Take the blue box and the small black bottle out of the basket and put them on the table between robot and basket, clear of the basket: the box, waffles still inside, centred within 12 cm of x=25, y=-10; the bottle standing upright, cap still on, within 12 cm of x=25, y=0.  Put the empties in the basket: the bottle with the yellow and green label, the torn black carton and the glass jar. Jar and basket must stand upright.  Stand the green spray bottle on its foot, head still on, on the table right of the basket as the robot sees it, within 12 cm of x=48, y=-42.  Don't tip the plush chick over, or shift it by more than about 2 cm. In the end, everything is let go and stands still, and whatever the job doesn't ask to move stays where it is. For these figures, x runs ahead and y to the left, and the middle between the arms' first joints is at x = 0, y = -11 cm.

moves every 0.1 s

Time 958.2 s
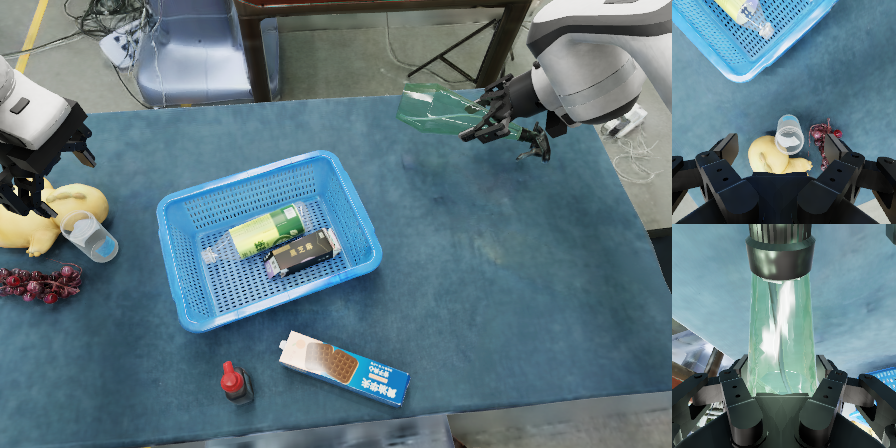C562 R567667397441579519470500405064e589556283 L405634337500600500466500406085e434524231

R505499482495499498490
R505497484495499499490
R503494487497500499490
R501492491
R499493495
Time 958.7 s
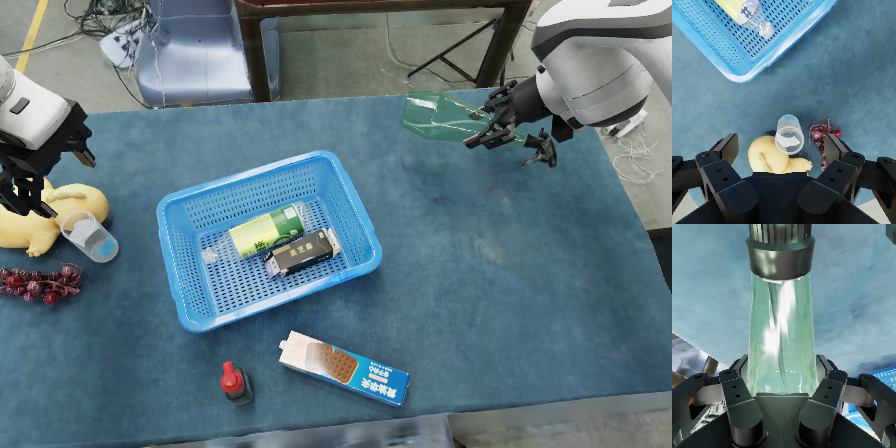C562 R569667393442580516470497405064e589555282 L405634337500600500466500406085e434524231

R498496497
hold
R500503501
R501503502
R501503503
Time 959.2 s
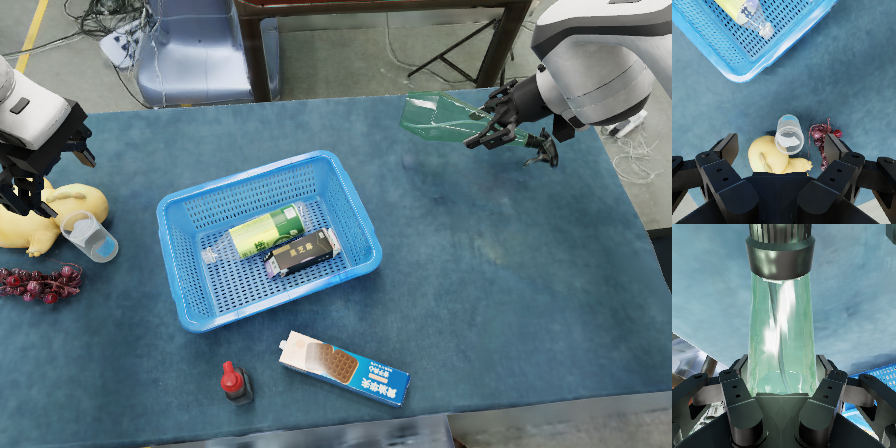C562 R569666391443581515470497405064e588553281 L405634337500600500466500406085e434524231

R500502503
R500502503
R500502503
R500502503
R500502503
R500502503
R500501503
R500501504
R500500504
R500499504
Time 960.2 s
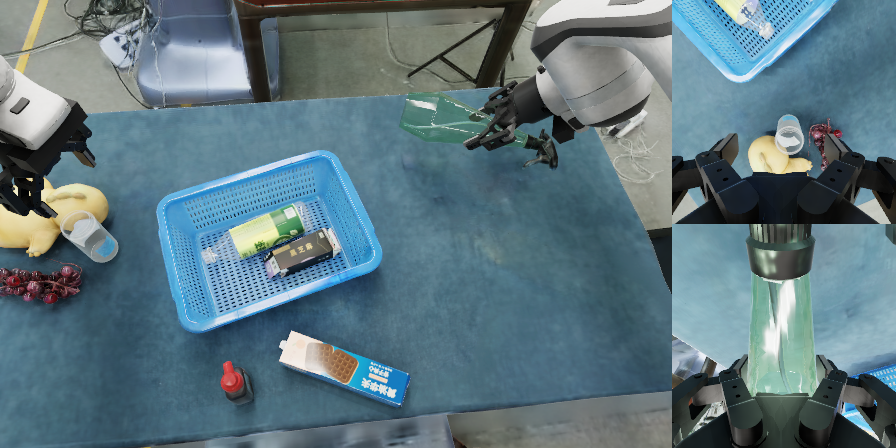C562 R569667391443580515470496405064e588554282 L405634337500600500466500406085e434524231

R500499504
R500499503
R499500502
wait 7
R501497494497500496490
R501495488495501491490
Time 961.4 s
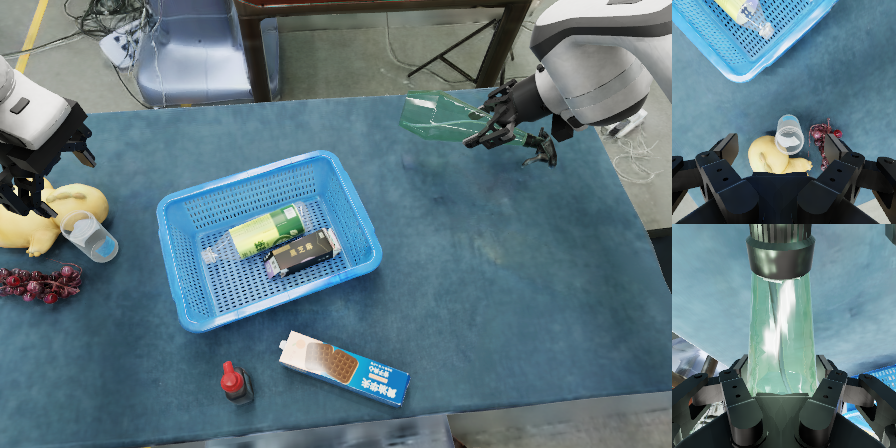C562 R568667392443581515470497405064e588553282 L405634337500600500466500406085e434524231

R502491478491503484490
R503486469488504478490
R504480460486505474490
R505477455486506473490
R507476451486507472490
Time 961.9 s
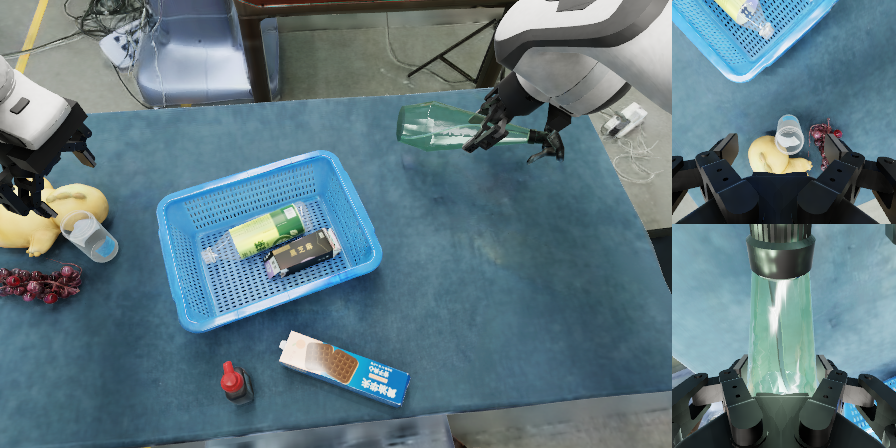C562 R568665387462592507468493406064e579548280 L405634337500600500466500406085e434524231

R510477448486507473490
R511478446486508473490
R512478445485508473490
R513478445485508473490
R513478447485508473490
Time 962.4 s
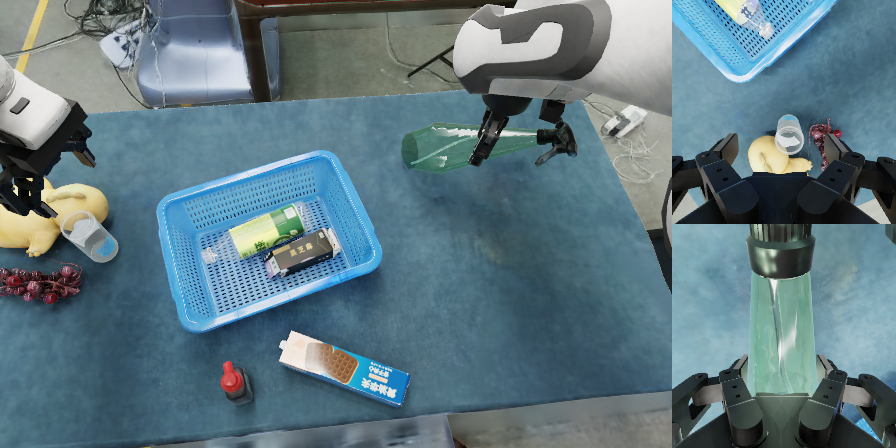C562 R568658373497600491459491409064e568540273 L405634337500600500466500406085e434524231

R514478449486508473490
R515477452487508473490
R515477453487508473490
R515477453487508473490
R514476454487508472490
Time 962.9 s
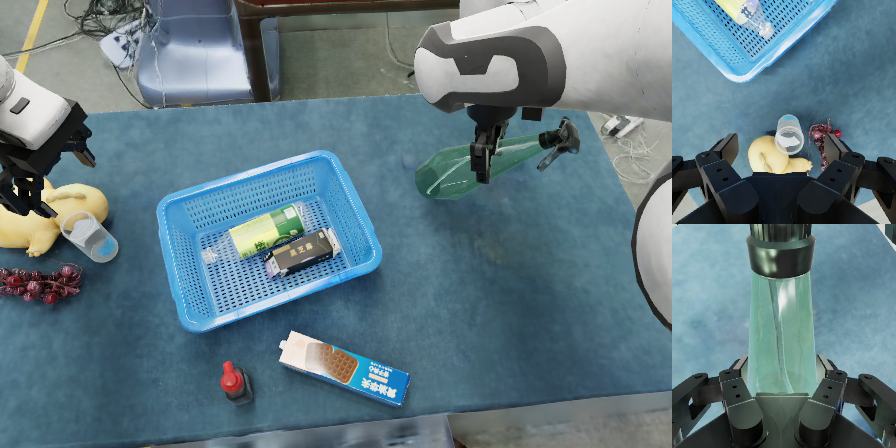C562 R570653359526593475451490413063e561537270 L405634337500600500466500406085e434524231

R514475455487508472490
R514476459488507472490
R514477463488507472490
R514487472488507471490
R514498480488507471490
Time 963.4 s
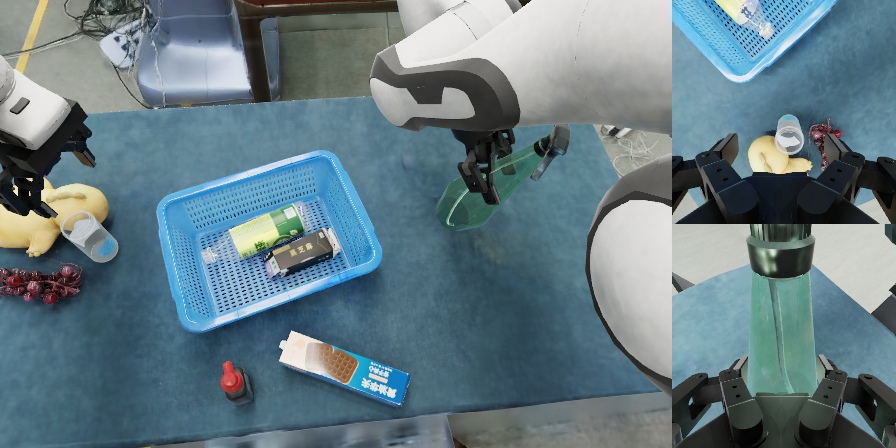C562 R570647346551576459444493417063e555538270 L405634337500600500466500406085e434524231

R513509491490506475490
R512515497493506479490
R512513501495505483490
R512506502496504487490
R511500502498503490490
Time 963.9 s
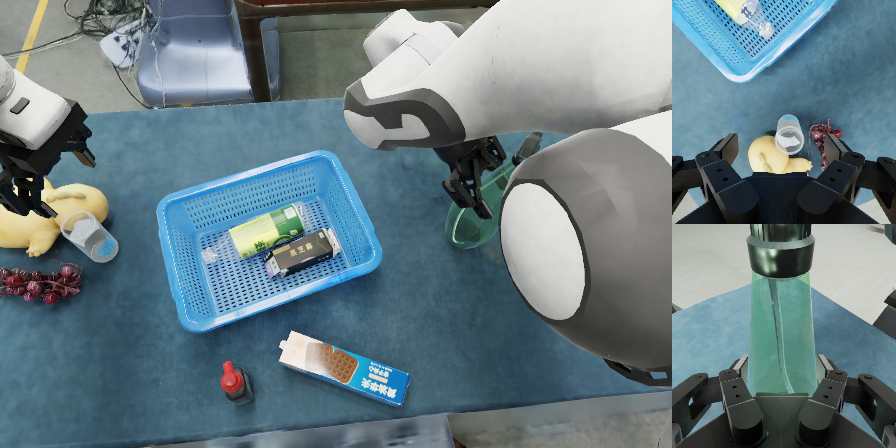C562 R571655344561563452441496420063e550546279 L405634337500600500466500406085e434524231

R510497502499503491490
R509496501499503492490
R509496500499503492490
R509498499499502492490
R509498499500502493490
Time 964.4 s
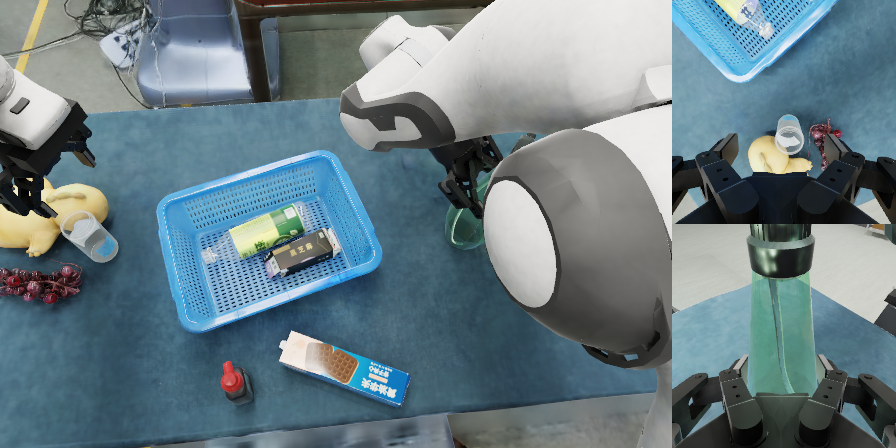C562 R570657345562561451440496420063e549549281 L405634337500600500466500406085e434524231

R510497499500502493490
R510496499500502494490
R511496499500502494490
R511496499500502494490
R511496499500502494490
R510496498500502495490
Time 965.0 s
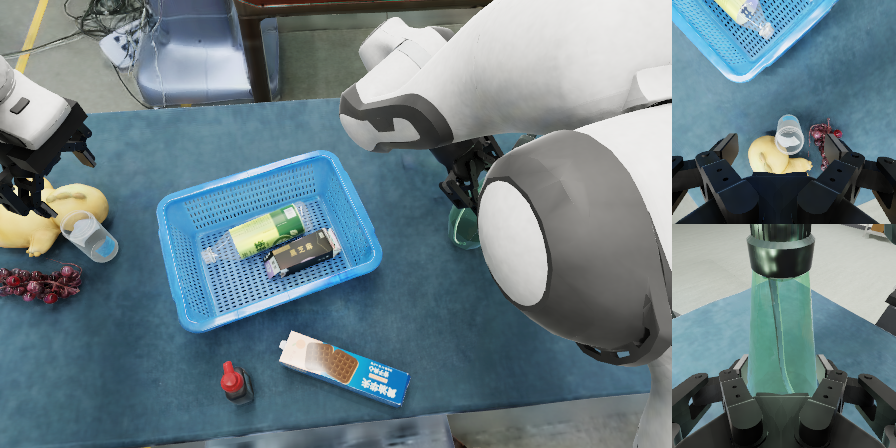C562 R572657345563559450439498421063e549550282 L405634337500600500466500406085e434524231

R507497498500501496490
R503497499
R500498499
R499498499
R499497500
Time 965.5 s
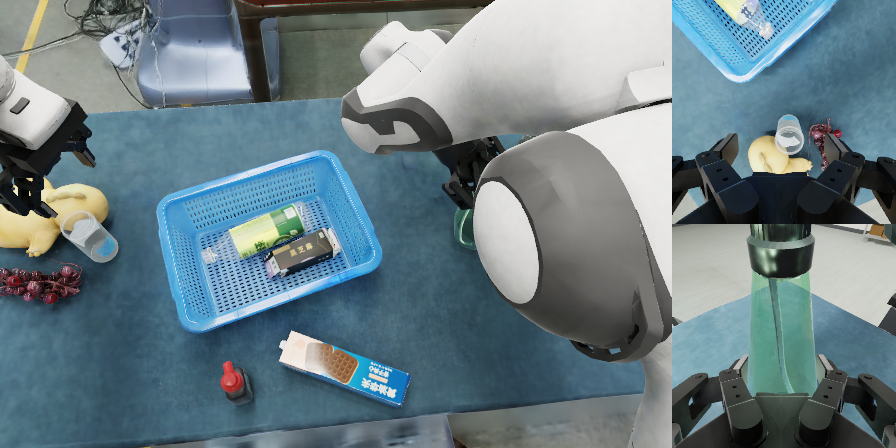C562 R573657345565557450439500421063e548550282 L405634337500600500466500406085e434524231

R499497500
R499498500
R499498500
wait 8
R500499499500500501521
R500499499500500501521
R500499499500500501522
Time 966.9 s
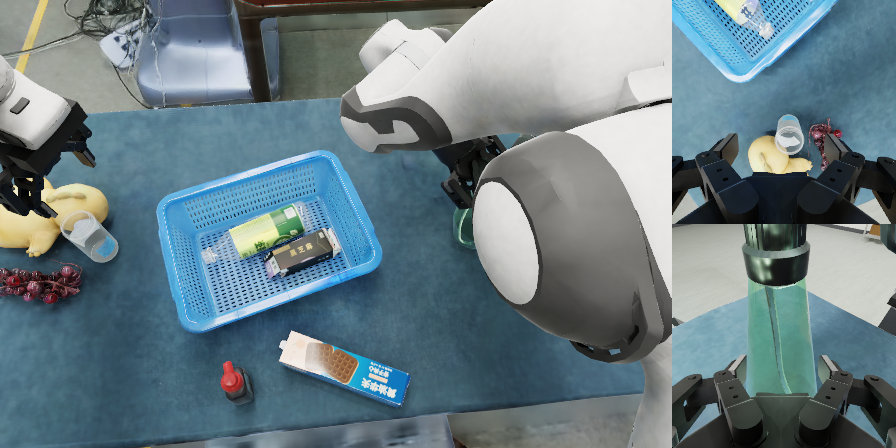C562 R573656345565557450439500421075e548550282 L405634337500600500466500406085e434524231

R500499499500500501515
R500500498500500501505
R500501498
R500502498
R500502498
R500502498
R500502498
R500502498
R500502499
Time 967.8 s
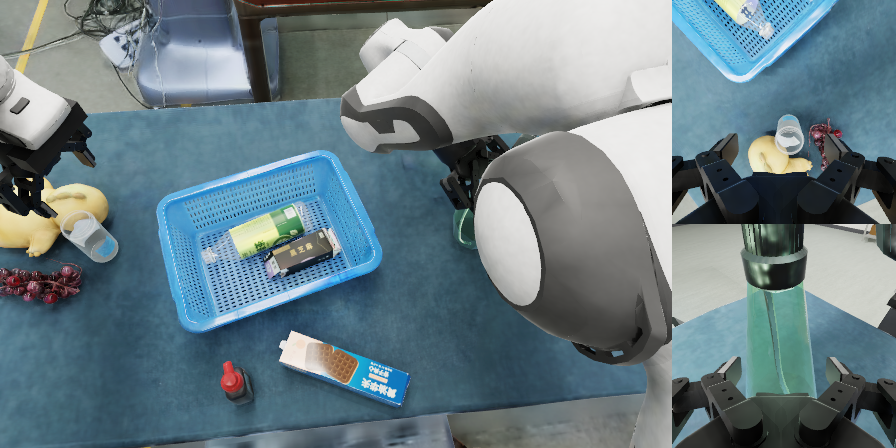C562 R573656345565557450439500421085e548550282 L405634337500600500466500406085e434525231

R492493501 L495508500
R483485504 L491516500
R477477509 L483528501500502500500
R472471514 L477537503501503500500
R476475515 L479534504501503500500
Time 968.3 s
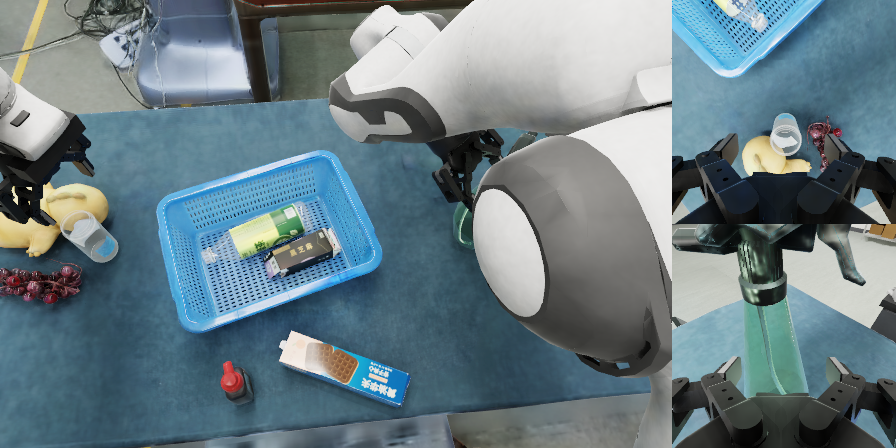C562 R568650346564558450439500421085e547549280 L401641337500600498464498407085e432526235

R476473519 L479535504502503500500
R477473520 L481532505502503500500
R478474520 L482529505503503500500
R483483517 L487520505503502501500
R487487516 L492511505503501501500
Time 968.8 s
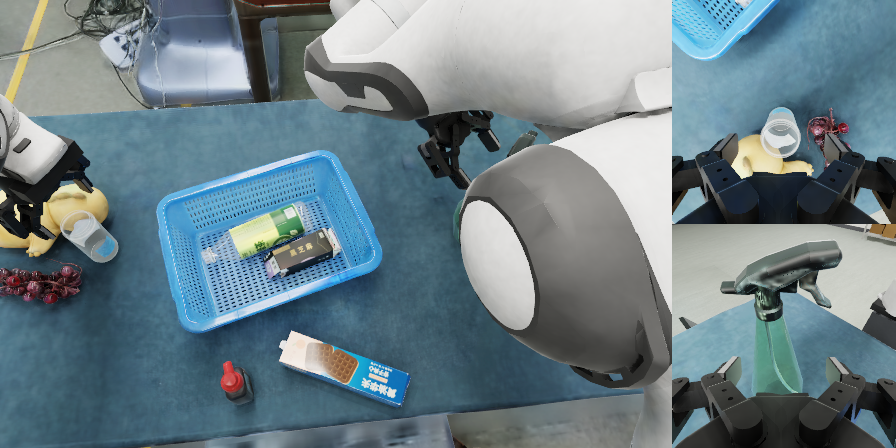C562 R561640350564559451439500421085e545549280 L395651337501600498462498408085e430529242

R490490516 L496504505
R491490516 L497500504
R491491515 L497499504
R491493514 L498500504
R492495513 L498500502
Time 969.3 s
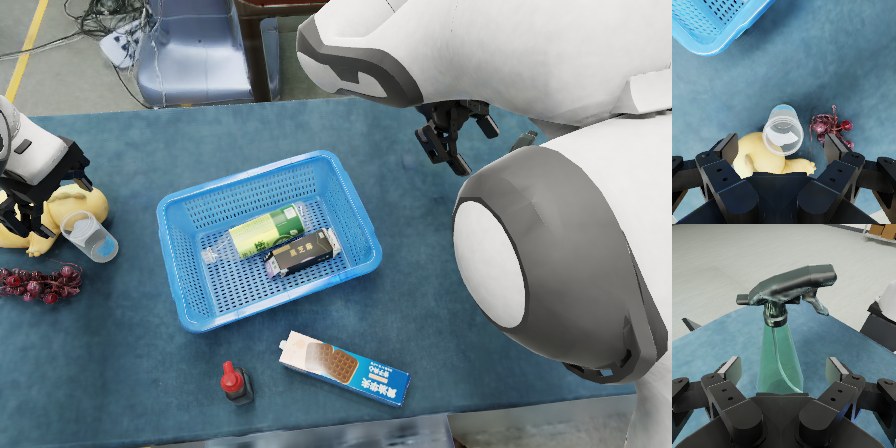C562 R560635353564559451439500421085e545550280 L394652338500600499461499408085e430529242

R492496513
R493496512
R493495512 L501502498
R494497511 L502502498
R494499510 L502501498
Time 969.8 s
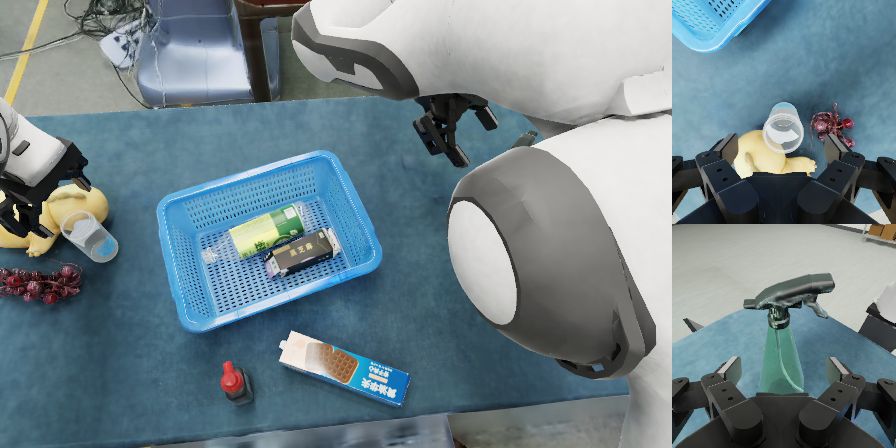C562 R559633355564559451439500421085e544551281 L394652338500600500461500408085e429529242

R495502508 L502500499
R495503507
R496503507
R496503507
R496502507
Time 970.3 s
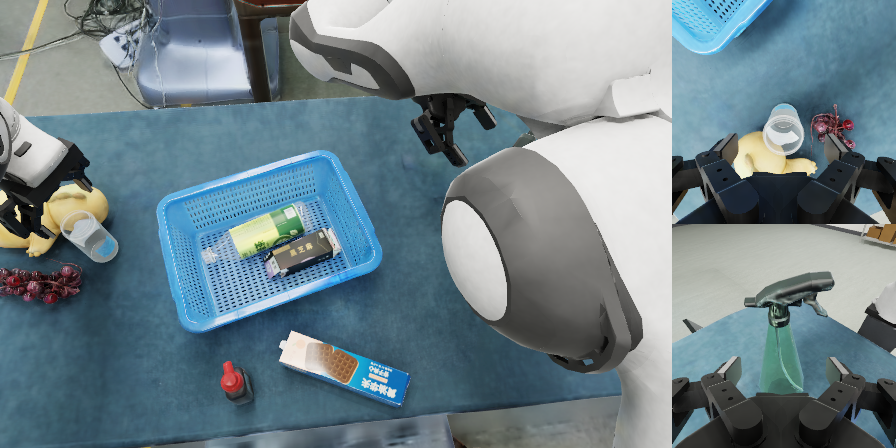C562 R558633355564558450439499421085e544552282 L394652338500600500461500408085e429529242

R497501506
R498499505
R500498503
R501497501
R502498500
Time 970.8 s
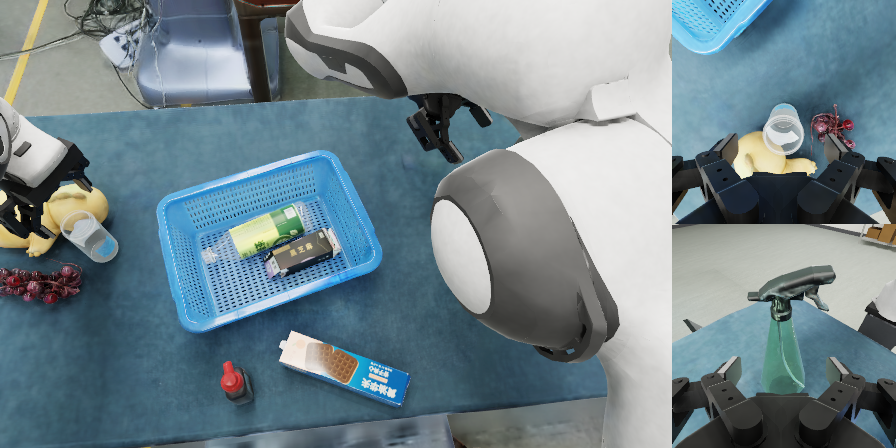C562 R557633357564558450438500421085e543554284 L394652338500600500461500408085e429529242

R502499499
hold
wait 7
L494510503
L489520506
L487533507
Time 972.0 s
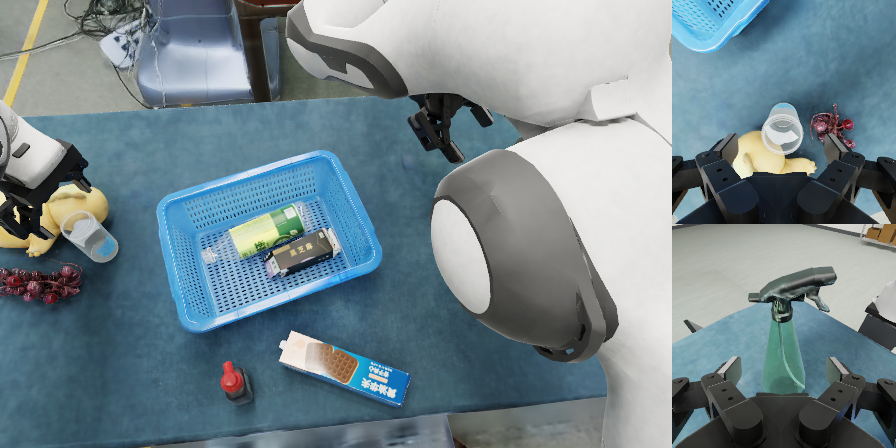C562 R557633357564558449438500421085e543554284 L393653338500600501461500408085e429529243

L486543508
L491546508
L496544508
L499535508
L500526507
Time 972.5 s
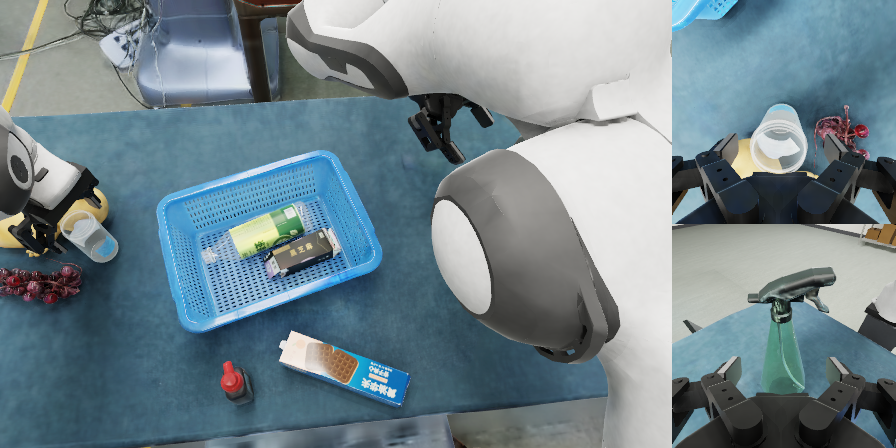C562 R557633357564557449438500421085e543554284 L391667338500600500462500408085e427534251

L499520506
L498516506
L498513505500501500460
L498510505500501500460
L497508505500501500460
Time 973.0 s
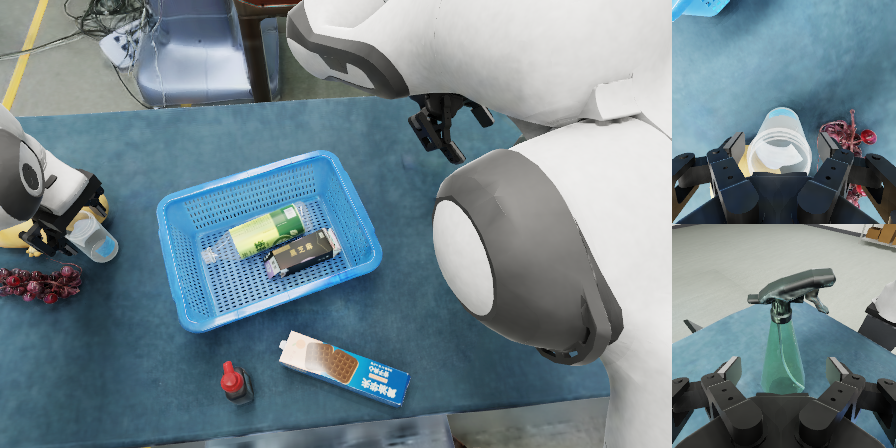C562 R557633357564558450439500421085e543554283 L392670338500600500462500408068e426535253

L497506506500501500460
L497506506500501500460
L497505506500501500460
L498505505500500500460
L498505504500500500460
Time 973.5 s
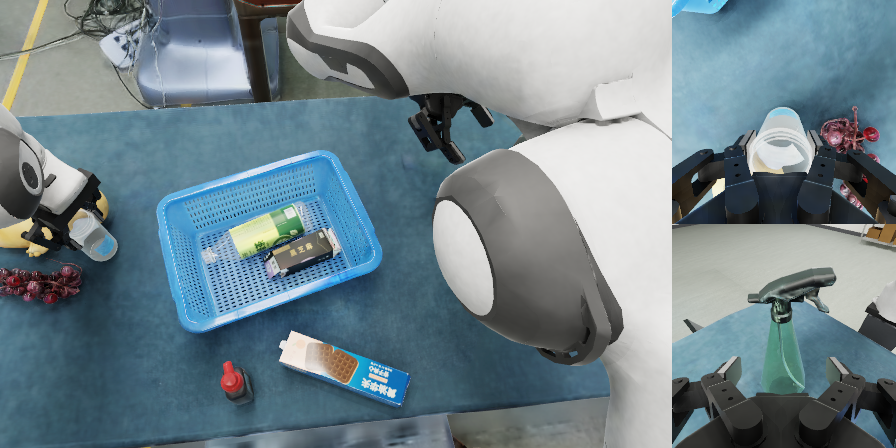C562 R557633357564558450439500421085e543554283 L391670339500600500461500408051e426535253

L499505502500500500460
L500505501
L500505500
L500505499
L500505499
L503493491
L505480482
L505465480
L506450478
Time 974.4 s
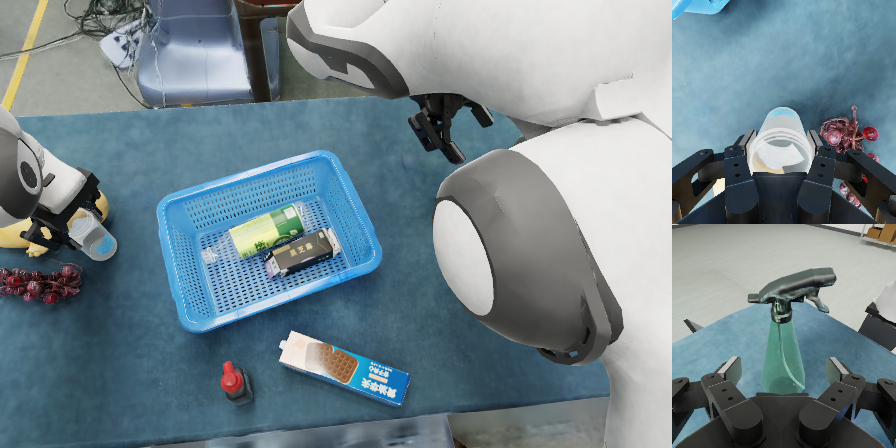C562 R557633357564558450439500421085e543554283 L391669339500600501461501408051e426535252

L507433484
L509422489
L508437490
L506456489
L504476488498500502490
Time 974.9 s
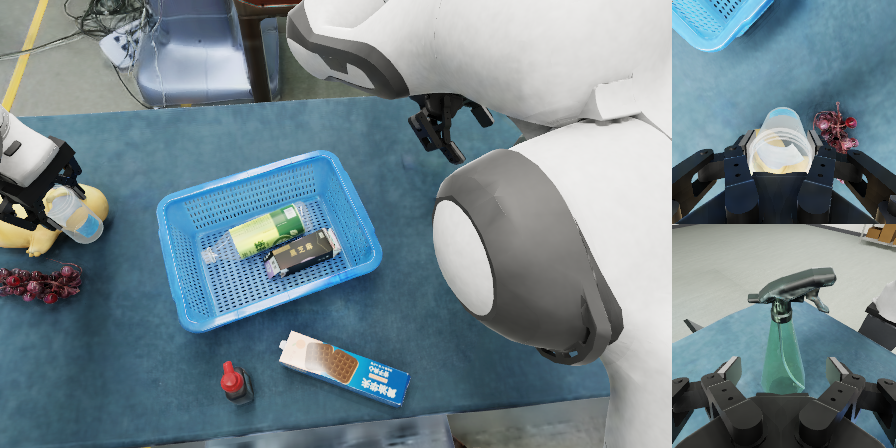C562 R557633357564558450439500421085e543554283 L393651339502600503461503408051e429529242

L503487488497500502490
L503491488497500502490
L502491489497500502490
L502490490498499502490
L502490493
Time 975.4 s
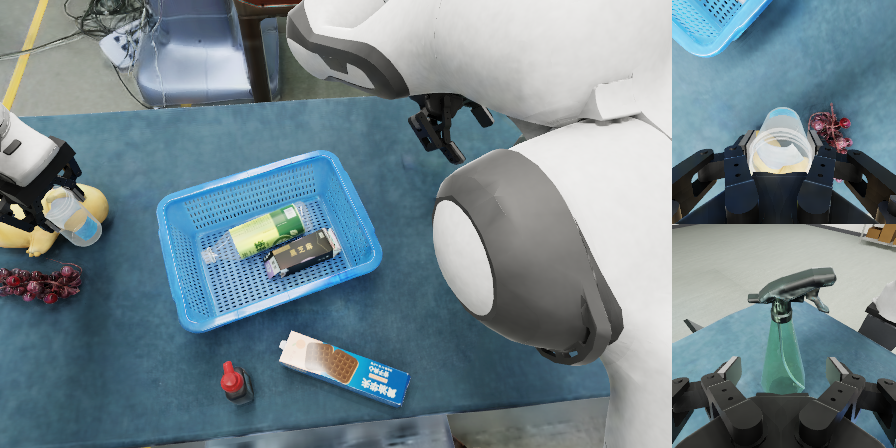C562 R557633357564558450439500421085e543554283 L394650337501600500460500408051e429528240

L501492494
L500496496
L499499498
L499502499
L499503501
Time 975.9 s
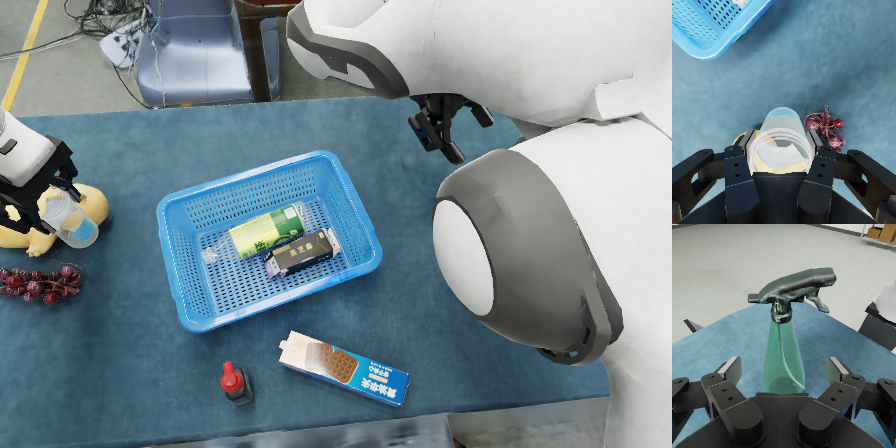C562 R557633357564558450439500421085e543554283 L394648335500600500461500408051e430527238

L500502502
L500501503
L499501503
L499501503
L499501503
L499501503
L499501503
L510492500
L521483497
L539470492
L554458485
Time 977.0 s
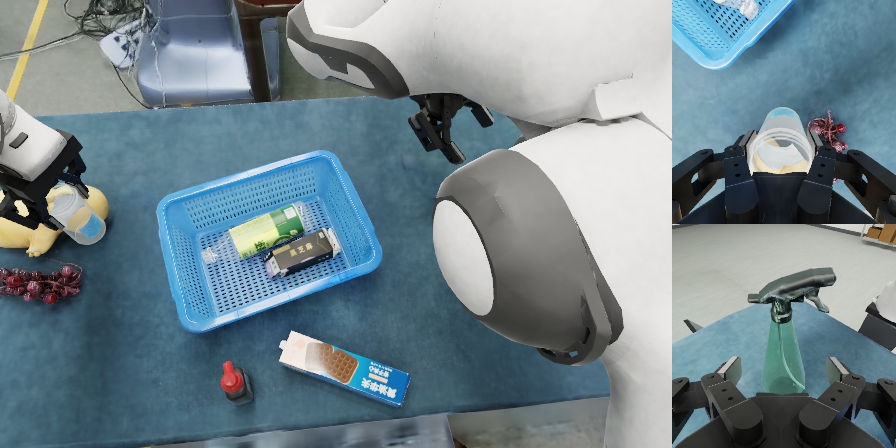C562 R557633357564558450439500421085e543554283 L400644336500600500461500408051e432526235

L558458479
L555463476
L549471474
L533481477
L532486478499501500490
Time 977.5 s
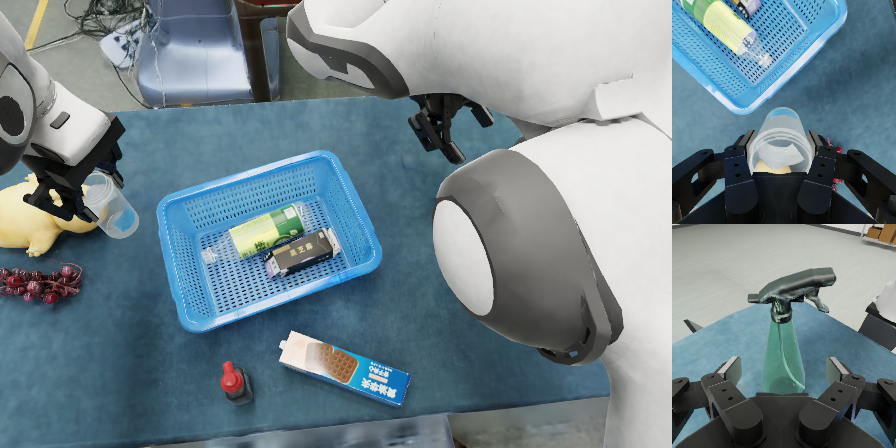C562 R557633357564558450439500421085e543554283 L419633332500600501461501408051e437523224

L535488479
L541487479
L535489482
L537490481
L539492480
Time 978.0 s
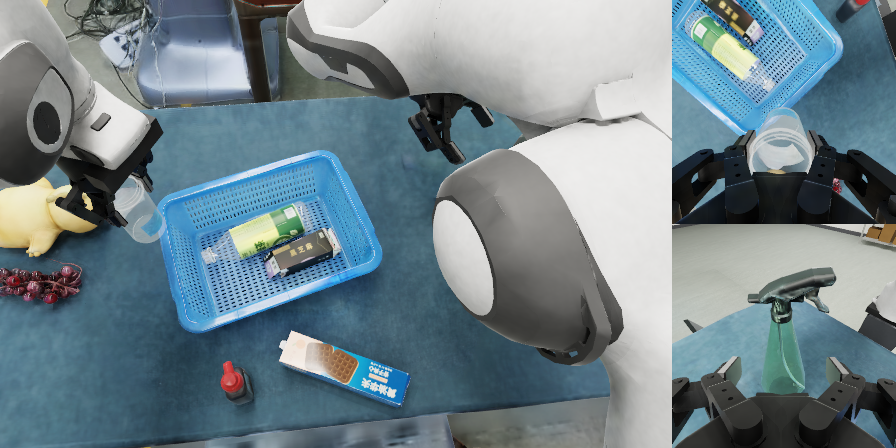C562 R557633357564558450439500421085e543554283 L432629329499600500460500408051e439522218

L544493479
L536494481
L537500481
L539505481
L544510481
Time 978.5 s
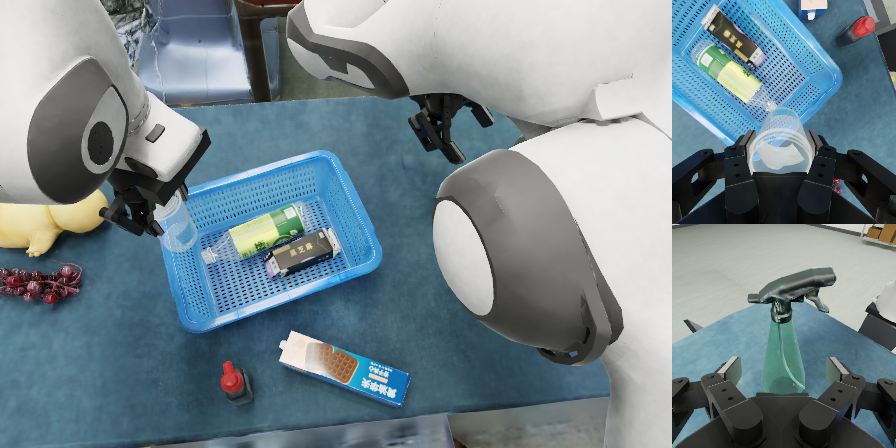C562 R557633357564558450439500421085e543554283 L445629324498600499459499409051e441522214

L538509484
L533519487
L527528490502500497490
L523533492502500497490
L516542494
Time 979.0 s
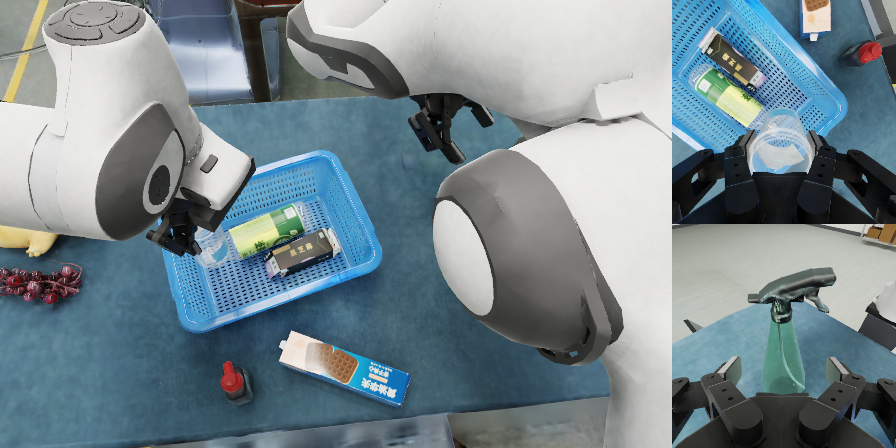C562 R557633357564558450439500421085e543554283 L456637321498600500458499409051e442522215

L510547497
L506545499
L504547499
L503546500
L502543500
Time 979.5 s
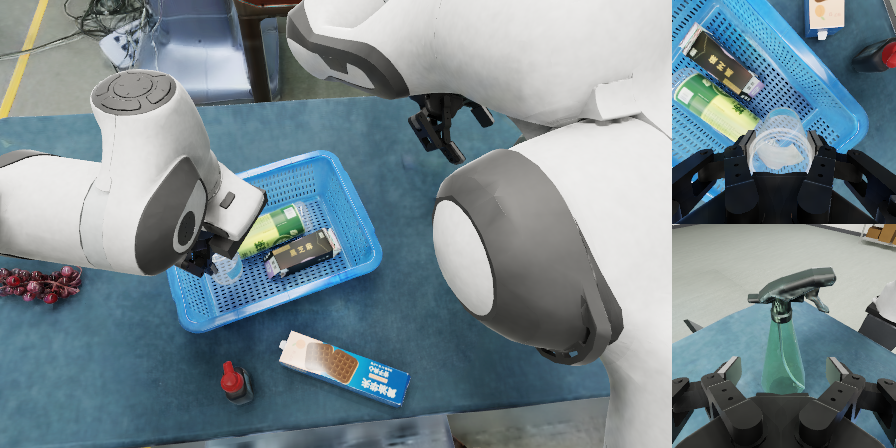C562 R557633357564558450439500421085e543554283 L458653320500600500459500409051e443523225

L502531500
L501526500
L500522501
L499520500
L499519500
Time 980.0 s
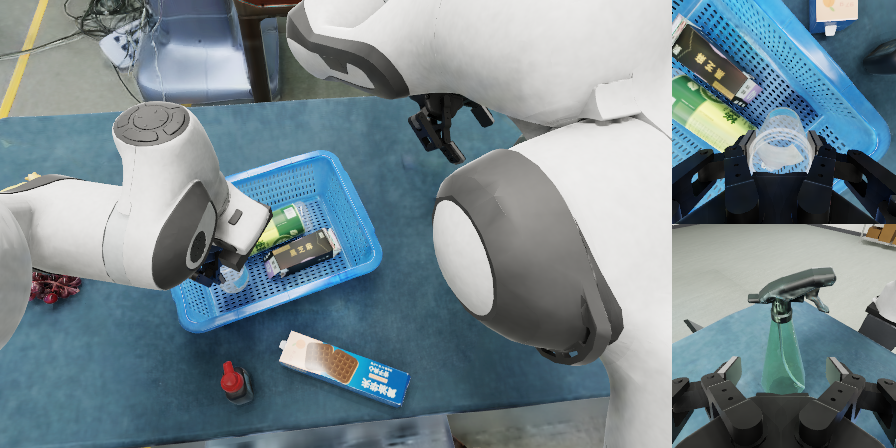C562 R557633357564558450439500421085e543554283 L458663320500600499459500409051e443525232

L499515499
L498512500
L498511500
L498511499
L497512499
